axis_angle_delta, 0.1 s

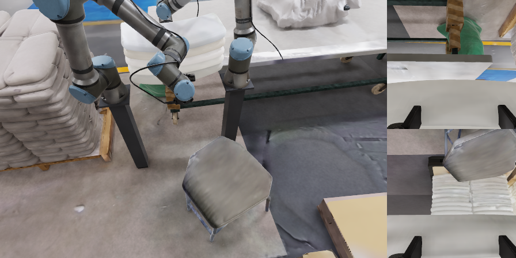R 103 4 170, -85 -5 -52, 5 -100 1, 88. L -112 -5 172, 87 5 -48, -5 100 0, 88. Camera -989 28 843, 63 -7 -78, -15 -99 -3

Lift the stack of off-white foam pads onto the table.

right position: 2.1 0.2 1.5; rotation: 0.22 0.54 0.81 0.1
left position: 2.4 0.1 1.5; rotation: 0.28 -0.94 0.19 0.2; gripper: 8.7
